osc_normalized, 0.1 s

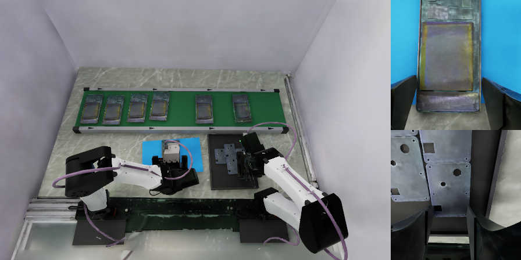R 142 -257 26, 28 0 -96, 2 -100 0, 44. L 177 55 25, 81 6 -58, 5 -100 -3, 80. Camera -181 -15 962, 49 -3 -87, -1 -100 3

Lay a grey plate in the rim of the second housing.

[0.000, -0.001, 0.046, 0.000, 0.000, 0.000, 0.14, 0.000, 0.000, 0.000, 0.000, 0.000, 0.000, -0.43]
